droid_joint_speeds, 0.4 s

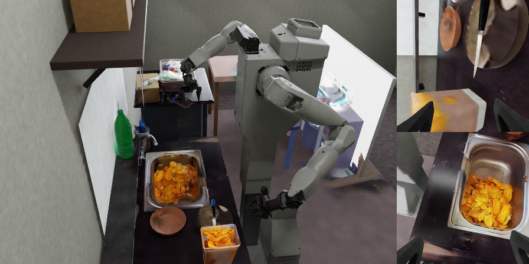R joints 1 -93 20 122 -35 0 61, 365 -283 373, -12 64 -76, 97 23 4, 88. L joints -59 -1 40 -116 -61 -45 8, 151 456 168, 87 -18 -46, -48 -10 -87, 63. Camera 509 1586 1419, -8 -82 -56, -100 10 0

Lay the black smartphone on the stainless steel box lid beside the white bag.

[-0.27, 0.46, -0.12, -0.16, 0.63, 0.17, 0.86, 0.00, 0.00, 0.00, 0.00, 0.00, 0.00, 0.00, 0.00, 0.30]
